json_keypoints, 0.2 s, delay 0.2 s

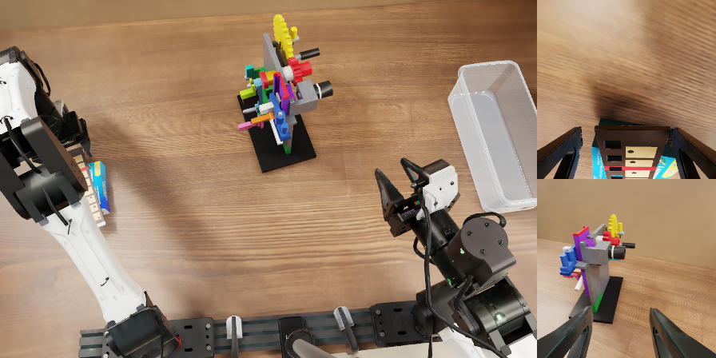R 217 -169 240, 93 34 -14, 35 -94 -1, 45. L 382 439 36, -23 -5 -97, 34 -94 -3, 69. Camera -41 47 891, 37 -2 -93, -8 -100 -1
{"right": {"points": [105.2, -209.9, 257.0, 205.3, -138.2, 239.9, 227.8, -198.9, 239.5]}, "left": {"points": [409.4, 444.9, 152.2, 396.7, 397.5, 34.1, 366.8, 481.0, 37.1]}}

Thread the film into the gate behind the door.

{"right": {"points": [105.2, -209.8, 256.9, 205.2, -138.0, 239.6, 227.8, -199.1, 239.3]}, "left": {"points": [409.1, 444.8, 158.1, 397.8, 397.6, 39.5, 367.6, 481.9, 42.7]}}
